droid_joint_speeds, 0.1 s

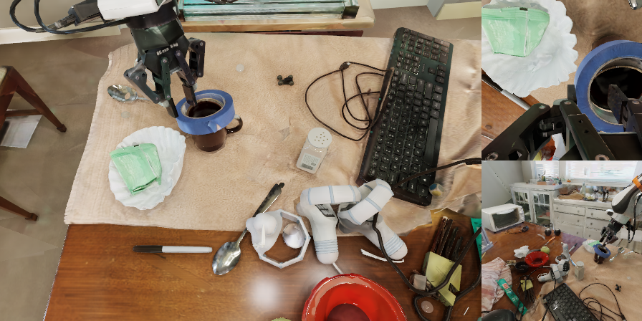R joints -11 5 -8 -144 44 160 -105, 491 -158 132, 33 14 -93, -70 70 -14, 38. Camera 816 -60 556, -46 0 -89, 1 100 0

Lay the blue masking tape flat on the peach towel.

[-0.01, 0.09, 0.04, 0.05, 0.10, 0.04, -0.07, 0.57]
